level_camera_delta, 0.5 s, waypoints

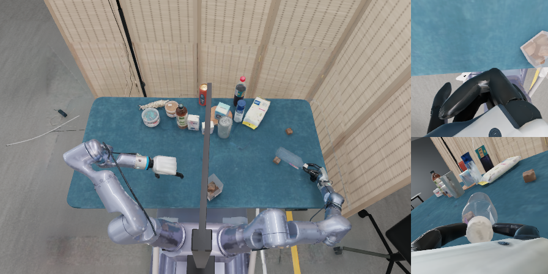R 551 1225 522, -69 12 72, 67 49 56, 31, tips -10 97 112, -24 125 139, -27 79 86, -39 82 70, -56 79 65. L -146 1102 414, 3 97 -25, 100 -5 -5, 96, tips 14 75 133, 26 159 138, 30 80 88, 41 82 68, 57 79 64. Camera 1289, 2 87 50, 100 -2 0

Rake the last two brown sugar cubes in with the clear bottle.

R483490474497499502469t500500500i500500500 L500500500500500500505t500501500i500500500
